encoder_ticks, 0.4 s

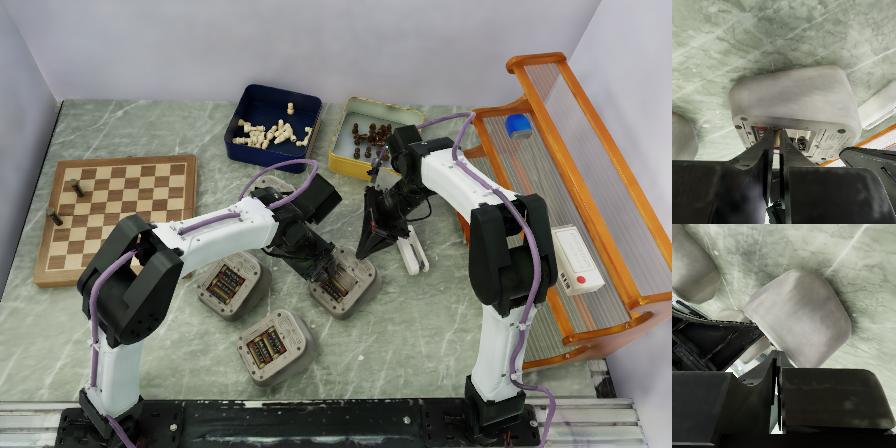R joints 16 115 86 -60 -35 15, 302 -106 85, -14 55 -82, -2 -83 -55, 0. L joints -47 113 82 -43 5 -92, 262 -42 56, 13 -26 -96, 69 -67 28, 6. Camera -171 -6 968, 51 -5 -86, -2 -100 5
2233,3353,3029,1365,1654,2223,0,1510,3338,2985,1560,2101,1003,6

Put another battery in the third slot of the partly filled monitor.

2230,3377,3016,1392,1716,2214,0,1625,3218,2960,1579,2102,1199,30
